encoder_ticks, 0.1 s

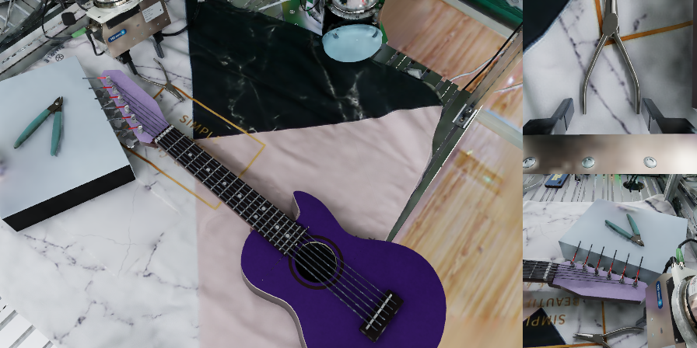R joints -52 -83 110 -105 -77 -136, 404 -223 16, 3 30 -95, 99 -12 0, 64. Camera 795 335 758, -40 -24 -88, -61 79 6
1457,1107,3302,849,1171,501,64

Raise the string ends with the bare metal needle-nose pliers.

1457,1108,3304,847,1171,501,61
